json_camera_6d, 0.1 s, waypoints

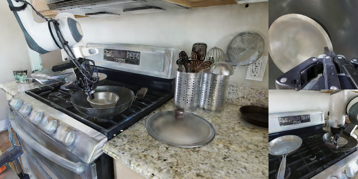R -191 31 740, 25 94 23, -90 14 42, 5. Camera 360, -1 -94 -33
{"arm": {"position": [-0.191, 0.031, 0.740], "rotation": [-0.359, 0.313, -0.879, -0.899, 0.137, 0.416], "gripper": 0.005}}

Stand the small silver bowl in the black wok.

{"arm": {"position": [-0.192, 0.033, 0.741], "rotation": [-0.363, 0.311, -0.878, -0.897, 0.137, 0.419], "gripper": 0.040}}
